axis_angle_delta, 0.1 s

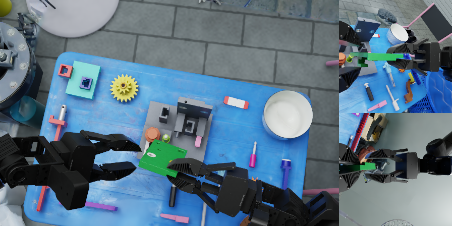R 247 -7 199, 32 95 -2, 83 -27 49, 8. L 271 76 197, 11 -79 -61, -83 27 -49, 35. Camera 172 0 1089, 21 0 -98, 1 -100 0

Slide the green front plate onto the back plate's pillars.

right position: -0.1 0.0 -0.2; rotation: -0.77 0.34 -0.54 0.1; gripper: 0.0
left position: 0.2 -0.1 0.0; rotation: 0.51 -0.84 -0.15 0.2; gripper: 3.4
